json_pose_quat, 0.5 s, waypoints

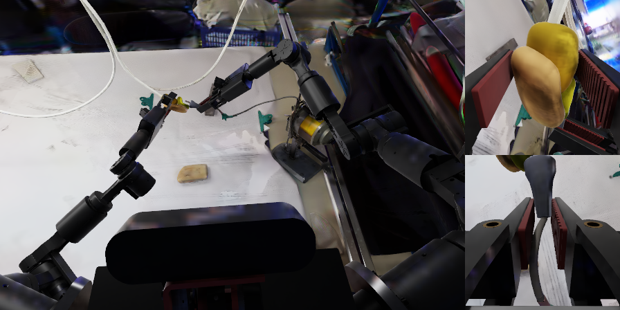R 678 44 337, 17 71 -69, 97 -24 0, 14. L 677 154 365, 93 -24 -27, 14 -45 88, 55. Camera -126 -12 1054, 63 -4 -78, -7 -100 -1
{"right": {"position": [0.678, 0.044, 0.337], "rotation": [0.245, -0.723, -0.567, -0.310], "gripper": 0.014}, "left": {"position": [0.677, 0.154, 0.365], "rotation": [0.390, 0.718, 0.349, 0.460], "gripper": 0.055}}

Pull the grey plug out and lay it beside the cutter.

{"right": {"position": [0.675, 0.027, 0.329], "rotation": [0.244, -0.724, -0.567, -0.308], "gripper": 0.000}, "left": {"rotation": [0.390, 0.719, 0.343, 0.461], "gripper": 0.015}}
